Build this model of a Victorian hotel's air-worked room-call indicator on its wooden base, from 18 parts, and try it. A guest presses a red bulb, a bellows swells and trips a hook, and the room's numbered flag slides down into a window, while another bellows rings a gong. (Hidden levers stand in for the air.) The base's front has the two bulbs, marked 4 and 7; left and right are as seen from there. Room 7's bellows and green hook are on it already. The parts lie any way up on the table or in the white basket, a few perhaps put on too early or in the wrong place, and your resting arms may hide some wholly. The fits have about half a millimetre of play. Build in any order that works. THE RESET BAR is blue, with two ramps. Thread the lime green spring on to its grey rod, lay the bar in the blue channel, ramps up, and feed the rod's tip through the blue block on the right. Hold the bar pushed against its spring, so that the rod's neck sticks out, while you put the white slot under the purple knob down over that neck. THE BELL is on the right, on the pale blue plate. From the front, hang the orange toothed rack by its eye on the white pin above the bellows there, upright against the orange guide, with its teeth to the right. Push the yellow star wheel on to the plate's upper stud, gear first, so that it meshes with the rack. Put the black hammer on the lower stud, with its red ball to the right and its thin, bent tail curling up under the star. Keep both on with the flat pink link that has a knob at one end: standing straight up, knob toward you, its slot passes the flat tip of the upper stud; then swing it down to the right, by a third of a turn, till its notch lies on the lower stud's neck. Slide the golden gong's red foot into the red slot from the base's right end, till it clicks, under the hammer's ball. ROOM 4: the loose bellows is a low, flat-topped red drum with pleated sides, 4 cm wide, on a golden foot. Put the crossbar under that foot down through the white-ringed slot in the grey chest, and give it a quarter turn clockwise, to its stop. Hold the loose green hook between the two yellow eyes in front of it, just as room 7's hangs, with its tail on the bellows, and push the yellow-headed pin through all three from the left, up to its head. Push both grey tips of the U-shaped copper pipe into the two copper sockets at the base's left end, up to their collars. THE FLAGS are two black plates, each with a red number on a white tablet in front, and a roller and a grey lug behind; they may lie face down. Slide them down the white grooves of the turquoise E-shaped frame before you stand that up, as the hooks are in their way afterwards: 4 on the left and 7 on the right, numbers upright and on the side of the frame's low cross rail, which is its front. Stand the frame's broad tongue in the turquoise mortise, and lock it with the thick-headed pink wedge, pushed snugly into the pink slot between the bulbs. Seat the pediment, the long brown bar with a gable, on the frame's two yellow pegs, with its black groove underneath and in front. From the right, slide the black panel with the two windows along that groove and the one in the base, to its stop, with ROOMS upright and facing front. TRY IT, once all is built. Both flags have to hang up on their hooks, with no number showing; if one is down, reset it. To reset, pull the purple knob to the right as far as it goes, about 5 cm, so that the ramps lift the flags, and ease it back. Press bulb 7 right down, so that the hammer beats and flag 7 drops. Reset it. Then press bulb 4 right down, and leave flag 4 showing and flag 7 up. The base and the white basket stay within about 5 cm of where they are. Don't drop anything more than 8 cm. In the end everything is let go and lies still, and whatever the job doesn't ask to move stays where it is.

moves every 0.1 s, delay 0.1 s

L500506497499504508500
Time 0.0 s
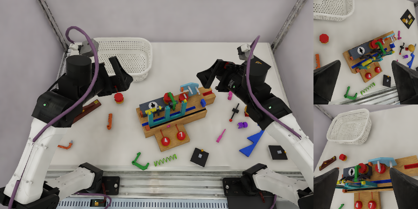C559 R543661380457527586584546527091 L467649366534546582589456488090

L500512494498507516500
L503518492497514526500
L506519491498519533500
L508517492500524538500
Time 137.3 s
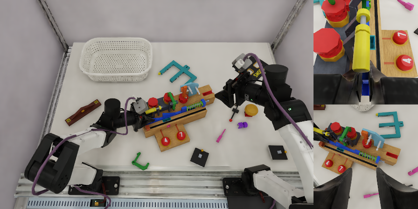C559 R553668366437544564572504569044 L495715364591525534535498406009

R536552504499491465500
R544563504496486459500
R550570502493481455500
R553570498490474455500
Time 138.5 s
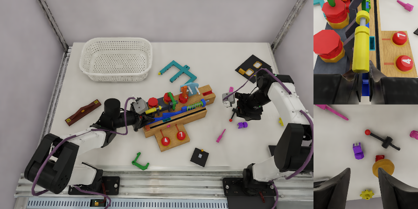C559 R590718367474596507499493600050 L495715364591524534535499406009

R503536487492487498500
R499524486494492499500 L500502500
R499513490496495500500 L500503500
R500506495497496500500 L500503500
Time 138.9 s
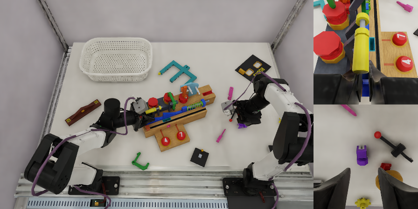C559 R592726365474597501491497600050 L495714364591524534535499406009

R500504495497497500500 L500503500
R500504493496497500500 L499503500
R500504492495498500500 L499502500
R500504491495498500500 L500502500
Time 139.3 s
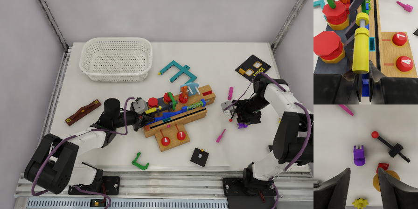C559 R592726367475597502490495599050 L495714364591524534535499406009

R500503492496498500500 L500503500
R500501493497499500500 L499502500
R500500495 L499502500
R500500496 L500502500
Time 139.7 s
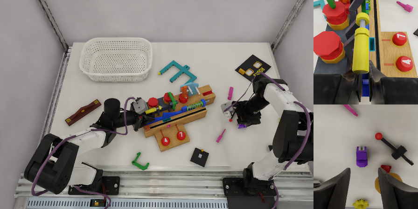C559 R592727365474597499488498599050 L495714364591524534535499406009

R500500498 L500502500
L500502500
L500502500
L500502500
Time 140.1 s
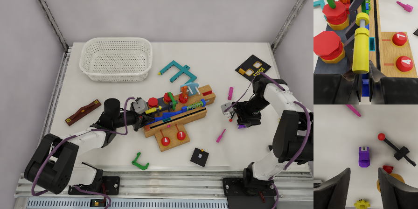C559 R592727364474597498488499599050 L495714364591524534535499406009

L500502500
L499502500
L499502500
L500502500
hold
L500502500
L500502500
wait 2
R499508503502500499500
R498516506503500498500
R498522505503500498500
R497522507503499498500
R497520506502500498500
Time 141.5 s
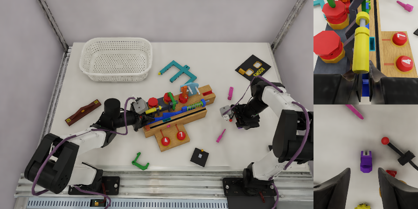C559 R591732363476597497487500599050 L495715364591524534535499406009

R497518504501500498500
R497512504
R498507505
R499502506
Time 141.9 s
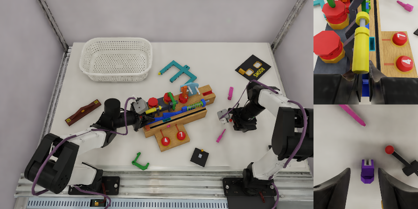C559 R590736363477597497487500599050 L496715364591524534535499406009

R499501506
R499501504
R499501504
R499501503
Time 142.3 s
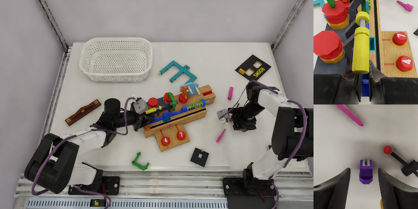C559 R590737364477597497487500599050 L496715364591524534535499406009

R500501503501500500460
R500500502500500500460
R500500501500500500469
R500499501500500500488
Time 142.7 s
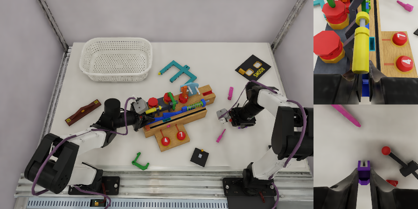C559 R590737364477597498487499599020 L496715364591524534535499406009

R500499501500500500488
R500499501500500500488
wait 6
R500497500
R500494499499500500490
R500490499
R500487498498500500490
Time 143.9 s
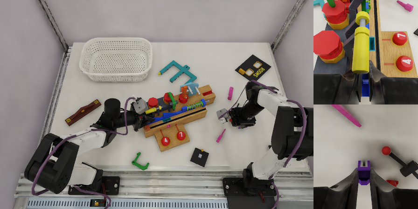C559 R590736364477597497487500599020 L496715364591524534535499406009

R498479499
R497473498498500500490
R485467508499499501490
R475464518501497501490
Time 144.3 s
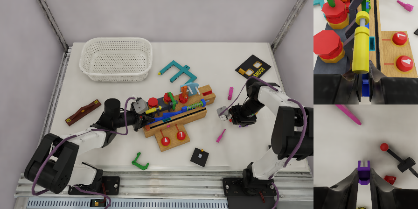C559 R589731365477597495487502599020 L496715364591524534535499406009

R459467525501494501490
R448474525497492501490
R445475523495492501490
R447471522495492501490
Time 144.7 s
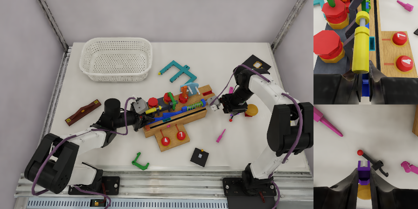C559 R574722376478597494476500597020 L495715364591524534535499406009

R455466519497494502490
R460463516498495502490
R467470511499496503490
R471476509500497503490
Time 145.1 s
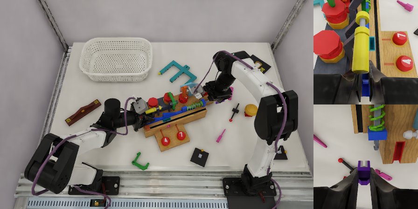C559 R560712385478597494468498595020 L495715364591524534535499406009

R479492502498498502490
R484504499498498502490
R491507497498499502490
R495504497
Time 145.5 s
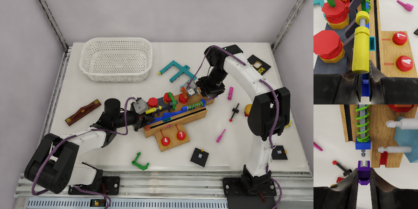C559 R554712387478597492465500594020 L495715364591524534535499406009

R497501498
R497501497
R497501497
R497501497
R497501497
R498500498
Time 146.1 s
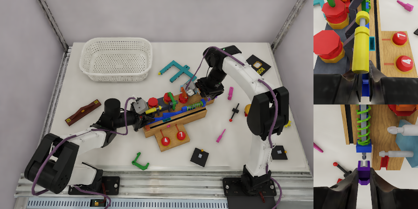C559 R554713386478597491465500594020 L495715364591524534535499406009

R498498499
R499497500
R500496500
R500496500
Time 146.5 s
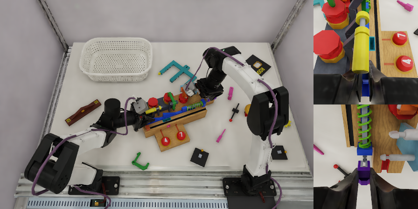C559 R553713386477597491465500594020 L495715364591524534535499406009

R501496500
R501496500
R501496500
R501496500
R501497500
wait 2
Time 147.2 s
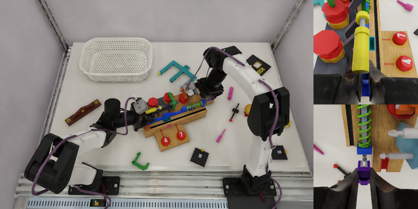C559 R553712386476597492465499594020 L495715364591524534535499406009

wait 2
R503505503
R505510505501501499490
R505511504
R504511502500500499490
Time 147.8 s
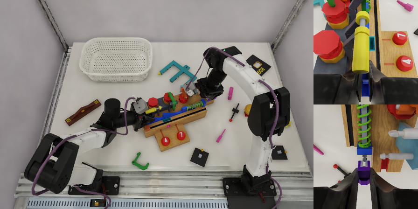C559 R554714385476597491465500594020 L495715364591524534535499406009

R503506504
R503503504
R503503504
R503503503
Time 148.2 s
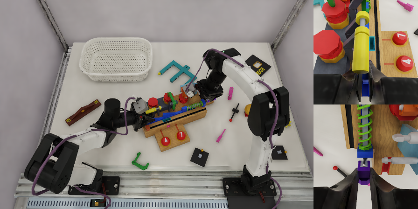C559 R554715386476597492465500594020 L495715364591524534535499406009

R504503503
R504502503
R504502502
R503502502
R502502502
R501502501
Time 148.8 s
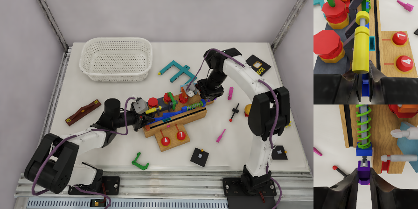C559 R554715386476597492465499594020 L495715364591524534535499406009

R501502501
R501502501
R501502501
R501502501
R500502500
R500502500
R500502500
R500502500
R500502500
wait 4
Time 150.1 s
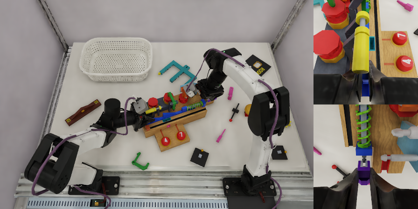C559 R554715386477597492465499594020 L495715364591524534535499406009

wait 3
R498500499
R497500499
R497500499
R497500499
R497501499
R497502500
R497503500
R498504499
R498505499
